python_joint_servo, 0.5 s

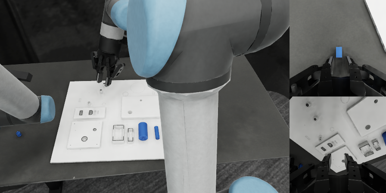R joints -170 -68 94 -99 -71 48, 497 54 150, -32 28 -90, -65 -76 0, 29. L joints -181 -65 131 -179 -99 18, 527 339 23, 39 -16 -91, -36 -93 1, 26. Camera -130 2 726, 67 -10 -74, -15 -99 0
right.servo_j([-2.971, -1.189, 1.639, -1.733, -1.234, 0.834])
right.gripper.move(0.029)
left.servo_j([-3.157, -1.142, 2.293, -3.131, -1.725, 0.322])
left.gripper.move(0.026)

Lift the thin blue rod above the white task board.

left.servo_j([-3.157, -1.211, 2.285, -3.055, -1.726, 0.323])
